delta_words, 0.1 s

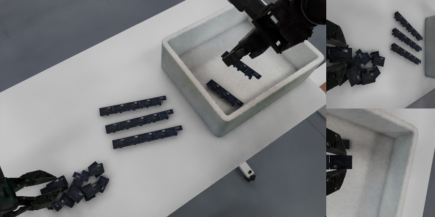R 190 709 530, -31 90 30, 69 -1 73, 26. L -279 795 185, 62 68 39, 54 0 -84, 32. Camera 834, 0 89 46, 100 0 0

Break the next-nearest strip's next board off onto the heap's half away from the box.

R right 1 down 39 near 4 tipnear 1 close 26 L left 2 up 14 near 1 tipaway 0 close 1
